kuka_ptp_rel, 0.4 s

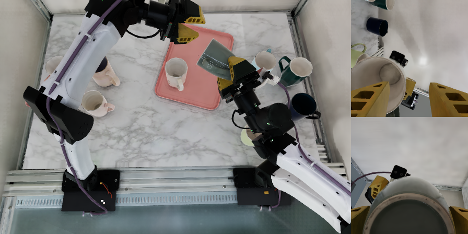R joints 35 48 19 41 5 89, 280 -139 299, 87 46 20, 17 11 -98, 74. L joints -29 116 125 -48 59 -66, 355 -62 360, -7 -95 -32, 16 -32 93, 37. Camera -34 7 810, 32 -1 -95, -2 -100 0

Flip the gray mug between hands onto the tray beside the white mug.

R: PTP_REL {A1 0.04, A2 0.20, A3 0.13, A4 -0.03, A5 0.07, A6 0.03}
R: GRIP(34.1)
L: PTP_REL {A1 -0.05, A2 -0.07, A3 0.13, A4 -0.14, A5 -0.05, A6 -0.06}
L: GRIP(38.2)
